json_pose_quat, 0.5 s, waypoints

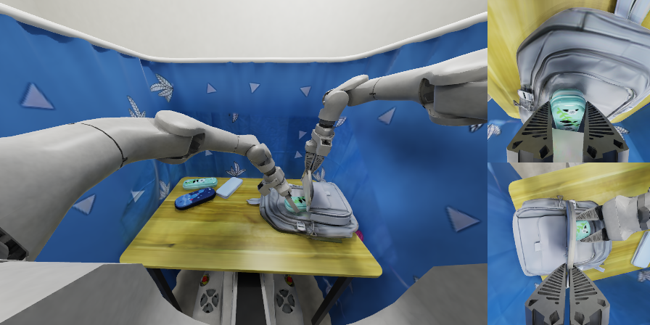R 355 -310 219, 13 1 -99, 27 96 4, 6. L 285 -231 71, 4 -57 -82, 100 8 0, 83. Base. Camera -240 23 576, 89 0 -46, 0 -100 0
{"right": {"position": [0.355, -0.310, 0.219], "rotation": [0.062, 0.139, 0.988, 0.013], "gripper": 0.006}, "left": {"position": [0.285, -0.231, 0.071], "rotation": [0.221, 0.648, 0.699, -0.205], "gripper": 0.083}, "base": [0.000, 0.000, 0.000]}

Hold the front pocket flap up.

{"right": {"position": [0.356, -0.313, 0.219], "rotation": [0.065, 0.142, 0.988, 0.011], "gripper": 0.000}, "left": {"position": [0.281, -0.247, 0.069], "rotation": [0.221, 0.647, 0.700, -0.206], "gripper": 0.060}, "base": [0.000, 0.000, 0.001]}
